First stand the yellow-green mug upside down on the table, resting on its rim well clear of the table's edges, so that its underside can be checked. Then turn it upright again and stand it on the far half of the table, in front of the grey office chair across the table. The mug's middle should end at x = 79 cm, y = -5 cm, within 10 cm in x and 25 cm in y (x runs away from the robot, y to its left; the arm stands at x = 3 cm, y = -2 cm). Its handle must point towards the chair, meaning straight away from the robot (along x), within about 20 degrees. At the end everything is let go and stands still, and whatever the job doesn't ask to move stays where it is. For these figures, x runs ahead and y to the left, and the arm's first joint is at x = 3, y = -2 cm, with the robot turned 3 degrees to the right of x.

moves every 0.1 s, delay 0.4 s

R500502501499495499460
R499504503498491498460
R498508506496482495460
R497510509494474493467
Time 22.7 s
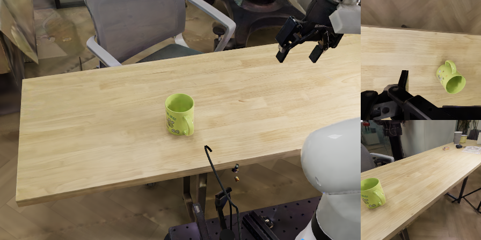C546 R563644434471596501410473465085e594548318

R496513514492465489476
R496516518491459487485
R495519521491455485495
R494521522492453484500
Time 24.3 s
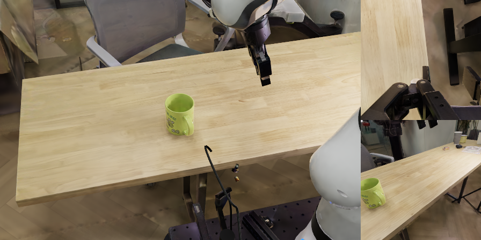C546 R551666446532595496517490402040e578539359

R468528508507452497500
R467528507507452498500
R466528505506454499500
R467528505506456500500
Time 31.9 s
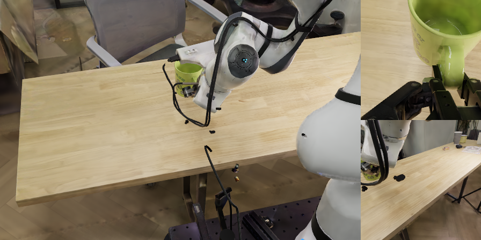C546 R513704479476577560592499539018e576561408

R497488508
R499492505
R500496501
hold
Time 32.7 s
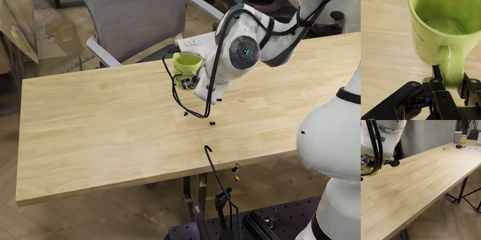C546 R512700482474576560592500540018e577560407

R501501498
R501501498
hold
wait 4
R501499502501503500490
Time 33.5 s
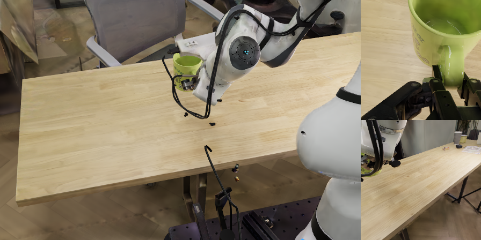C546 R512700482474576560592500540018e577560407

R502499503501507500490
R504498505501517500490
R506497506500526500490
R507497505498533498490
R508496504495536497490
R509497502490536497490
R510498501486534499490
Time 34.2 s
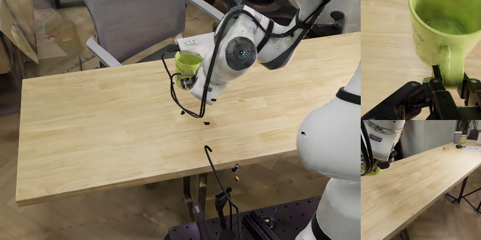C546 R513700483479576562595502531018e576560407

R510501501481531501490
R509503503478530504490
R507505504474528507490
R503506503472528511490
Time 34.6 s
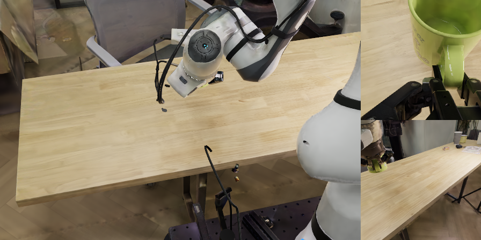C546 R514698483506581558599502488018e570558404

R499509502469527516490
R496512501467527520490
R493514502466526526490
R490515503466525530490
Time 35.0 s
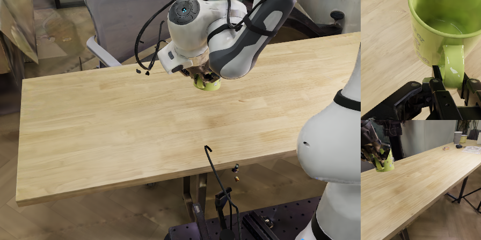C546 R518696482516593534590500456018e571558404

R487514504468524534490e556544536
R485511505469523537490e560550534
R483508506471522540490
R482505507473521543490
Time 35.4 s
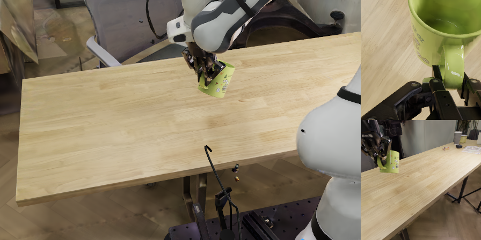C546 R519696481506600505575499434018e579560407

R481502509476520546490
R482499511477519548490
R483497512480518551490
R484494515481517553490
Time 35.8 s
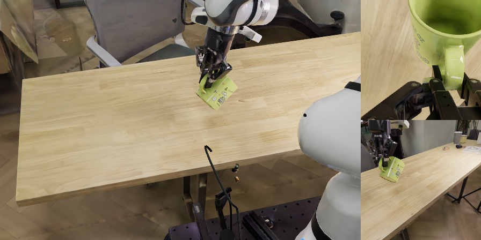C546 R518698479468592477554498416018e597571413

R486492517483514554490
R488490518484512555490
R493490521487509551490
R498491522489507547490
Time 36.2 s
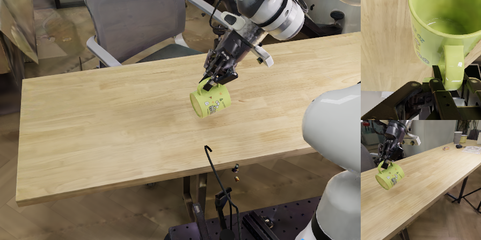C546 R517699478436571470540497408018e614586416

R508497524494506535490e504573501
R517503525497505525490e496548504
R525508524499504515490
R531510522501502509490
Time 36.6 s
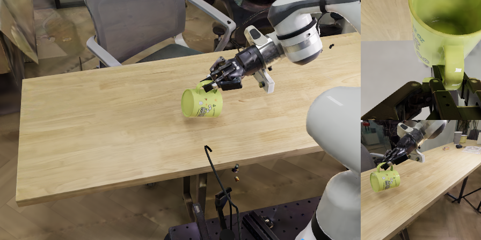C546 R517698478411532468533496406018e628610415

R532510520501501507490
R532511518501501507490
R533515516501501506490e487513509
R534518515501501506490e486515510
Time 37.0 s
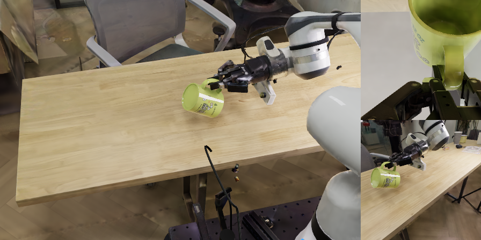C546 R523699483405512470530497404018e631623414

R535525514503501498490
R535530514505500490490
R536540513509500478490
R539551511511499468490
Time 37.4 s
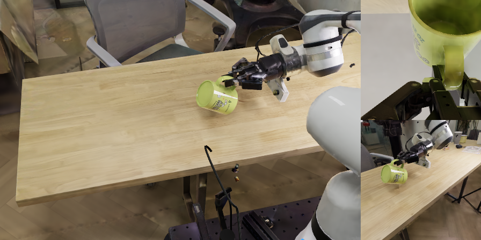C546 R534701488405512471529498404018e630624414

R537559508512498466490
R533563503510498467490e481465512
R525560496507498475490e482480511
R518557492504498482490
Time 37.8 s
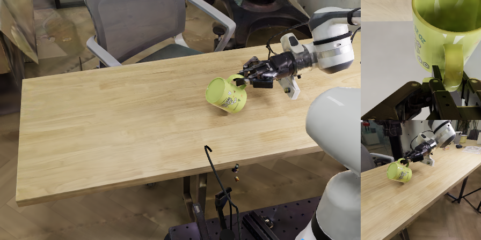C546 R543704492406520473527499404018e629621416

R511548489503498489490
R507540487502498494490
R505531487501498496490
R504525488501497497490
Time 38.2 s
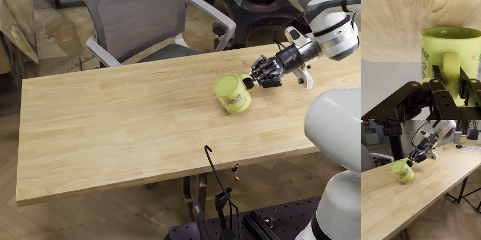C546 R551713497415546476527500404018e625611418

R503523488501497498490
R502523488501497498490
R502523488501498498490
R502523488501498498490
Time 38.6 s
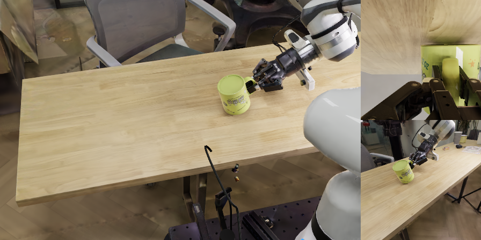C546 R553717497417551477527499404018e624610419

R502523488501498498490
R502523488501498498490
R502521490501498498490
R501515493
R499508498
R499507500
R500507500
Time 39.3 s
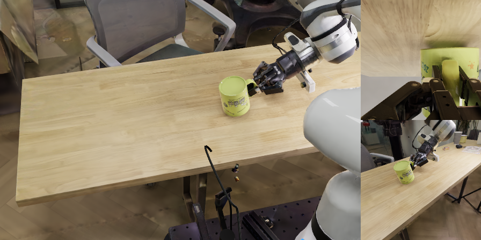C546 R553720496418552476528499404018e624610419

R500507500
R499507500
R499507500
R499506500
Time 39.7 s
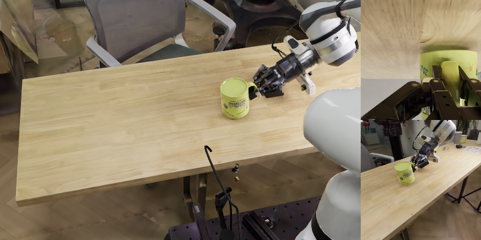C546 R554721494418552475529500404018e624611419

R499506500
R500506500
R500506500
R500506500
R500506500500500500523
R500506500500500500523
R505503502500500500523
R507494506500501501515
R519480513500501502506
R531470517
R533467517
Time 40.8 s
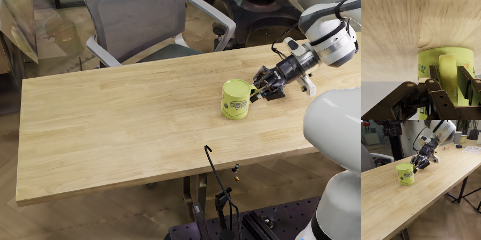C546 R554723493420554475529499404030e624611419

R531466513499501503500
R521471508499500503500
R512477505499500503500
R505481503498500503500
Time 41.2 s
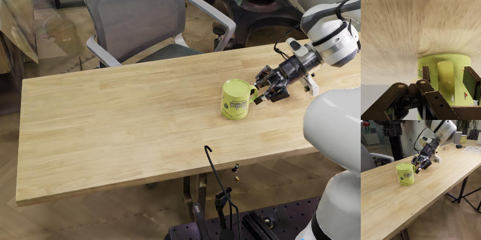C546 R558723495420555475529500404041e624611419

R503482502498500503500
R503483502498500503500
R503483502498500503500
R502484503499500503500
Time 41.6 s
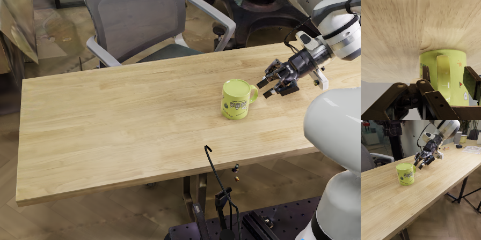C546 R564720497420556476528500404041e625610418

R501486503
R500490502
R499495501
R498499500
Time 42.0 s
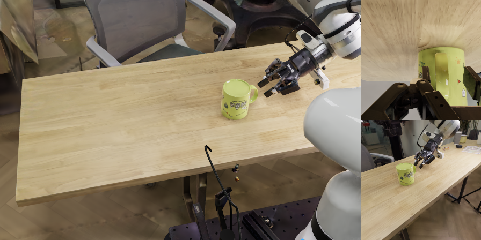C546 R565718497420555475530500404041e625610418

R498500500
R497501500
R497501500
R497501500
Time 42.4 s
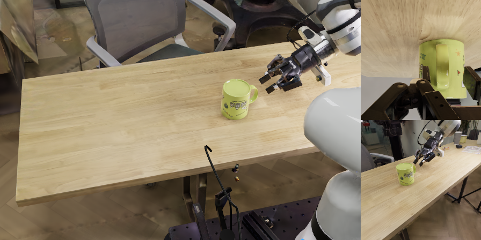C546 R565715498419554475530500405041e625609417

R498501500
R498501500
hold
hold
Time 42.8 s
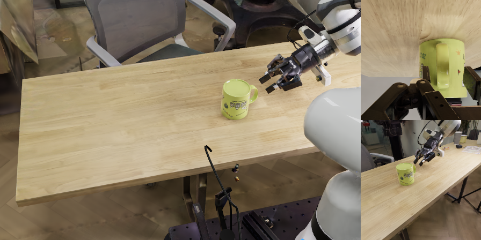C546 R565715498419553475529500404041e625609417

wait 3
R498504501500499500500
R496507500500497500500
R492511499500492500500
R489515498500487500500
R486519497501486499500
R485523497502489498500
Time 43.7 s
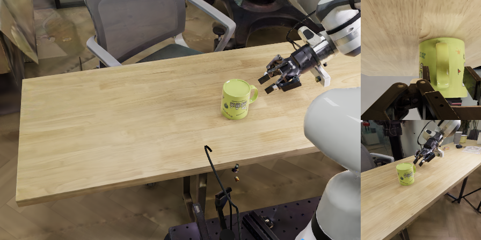C546 R564715497419553475529500404041e625609417

R489523497502492498500
R494520495502494498500
R502516498502495497500
R506512500502496497500
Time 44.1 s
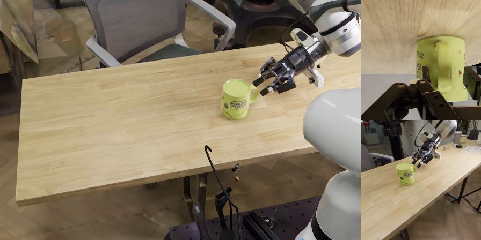C546 R559717496420551469536499407041e623613420

R508510501503496496500
R508509501503496496500
R508509501503496496460
R507509501503496497460
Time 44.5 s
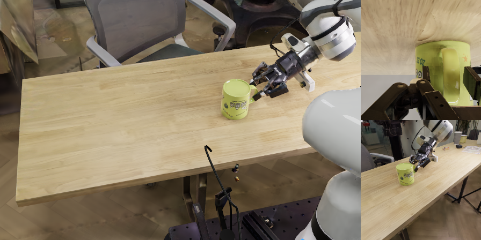C546 R555720494420550466538499408041e621616421

R506507501502497497462
R503505501501498498472
R502503500500499499481
R502502500500499499483
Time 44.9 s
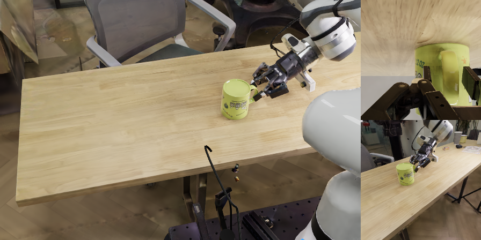C546 R556721494421551466539499408034e620616421

R502502499500499499483
R502502499500500500483
R502502499
R502502499
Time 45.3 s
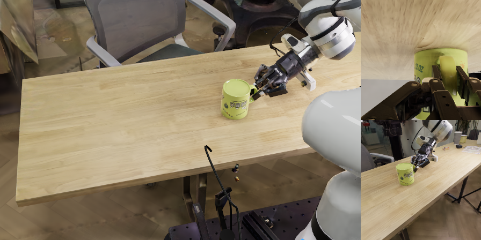C546 R556722495422552465541500409018e619616422

R502502499
R502502499
R502497499
R502492499
R498479497497500506490
R494465495495500511490
R486446492490500522490
R476430493486501533490
R470427496485503536490
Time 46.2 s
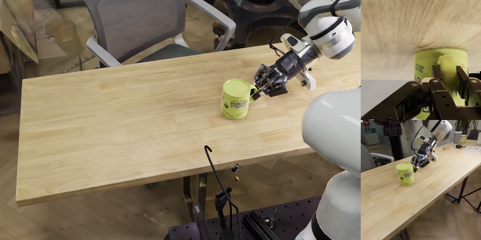C546 R557722495423553465542500409018e619616422

R469432499486504535490
R473445501490504527490
R478453502492504520490
R485460505495504514490e503499498
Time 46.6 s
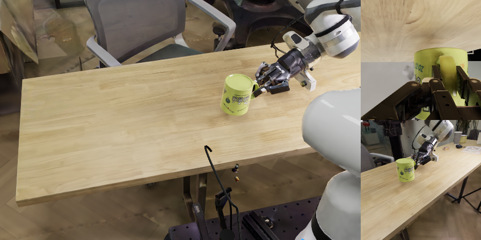C546 R555713491418538458545497410018e620619422

R490463506496503510490e502494499
R494465506497502508490
R495469504497501506490
R496471504498501506490
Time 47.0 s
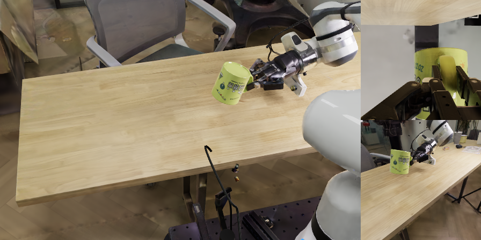C546 R548705488411517457544499410018e621625421

R496471504498501506490
R497475503498501504490
R498482502
R499489500
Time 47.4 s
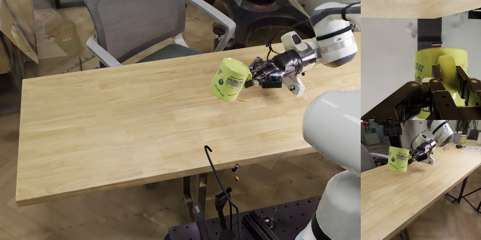C546 R547703489410513458542500409018e621625421

R499495498
R499499497
R499501496
R499501498
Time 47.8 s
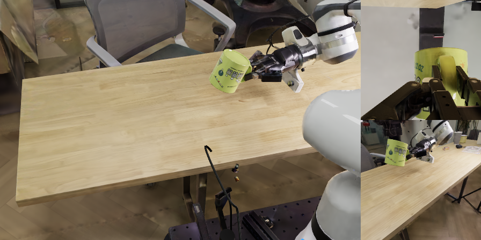C546 R547697491409509459541501409018e621624421

hold
hold
R499501503
R499502503
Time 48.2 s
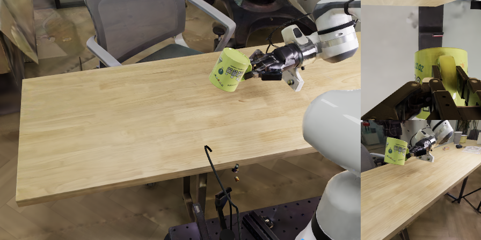C546 R547696490410508458542500409018e621623421

R499502502
R499502501
hold
hold
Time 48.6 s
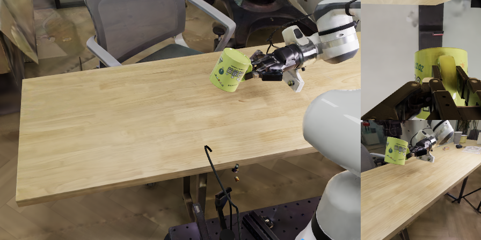C546 R547696490409508459541500409018e621623421

hold
hold
R498499502501499497490
R496498504503499495490
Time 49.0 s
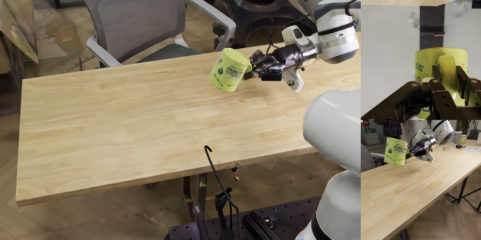C546 R546696490409508459541500409018e621623421

R495498506506499486490
R494499507510499478490
R495501507514498466490
R497501505517497458490
R500501503519497453490
R503501501520497450490
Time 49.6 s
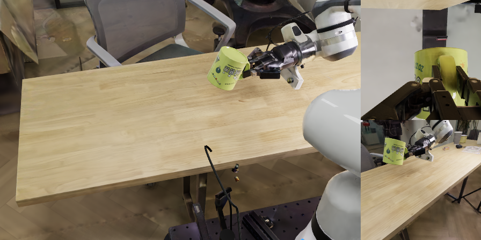C546 R545696492409514461539500408018e621619421

R507502500520497448490
R511504501520498448490
R514503503520498448490
R514500506521499449490e421435481
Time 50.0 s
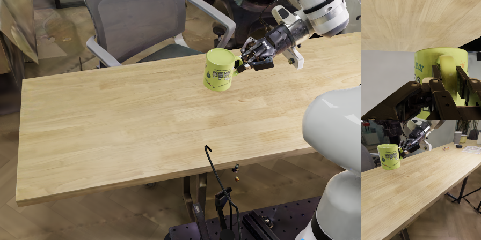C546 R542697498420550468537501407018e617600420

R513497510521499450490
R511493513521499452490
R508490515521499453490
R505490517522499454490
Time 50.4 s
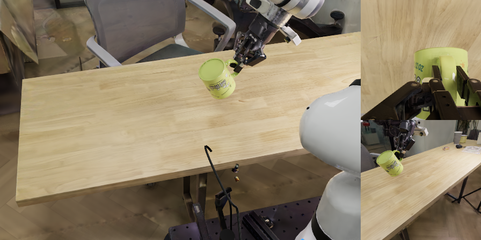C546 R542699499455587480538499408018e601577417

R503491519522499455490
R501492520522498455490
R501492520521498454490
R501491524521499453490
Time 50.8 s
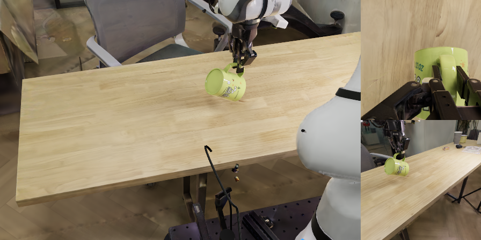C546 R545700501502600497537497407018e579566413

R497492530522498452490
R493495533522498451490
R488498534521497453490
R484500533520497456490
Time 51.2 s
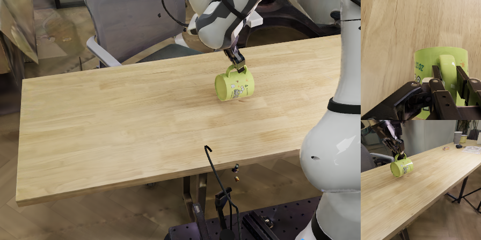C546 R547699501546588515536497407018e560566410

R475505528516497467490
R468508522512497477490
R461509516509497486490
R459506512507497491490
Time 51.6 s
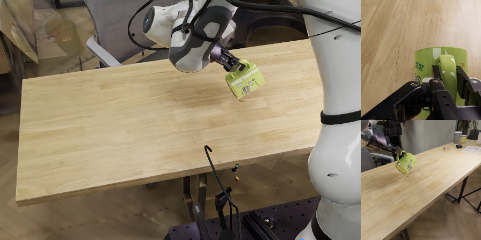C546 R548697502579556527534497406018e542577411

R457504507506497494490
R455504502505498495490
R453506497504499496490e475535491
R452509493503499496490
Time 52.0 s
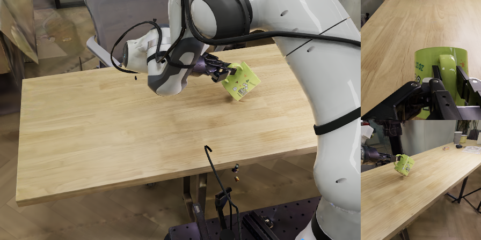C546 R540702504588536531535498406018e530593412

R452514492502499496490
R453519493502498496490
R459523495498498505490
R465527497494498514490
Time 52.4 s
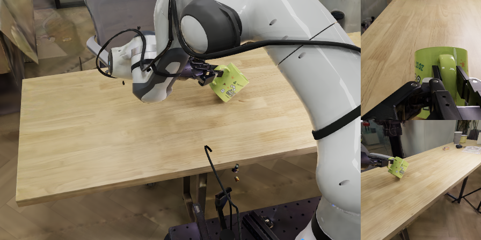C546 R530703502588534533535499406018e525598410

R469529497489499527490
R472529498485499537490
R477527497482499544490
R483522494480498547490
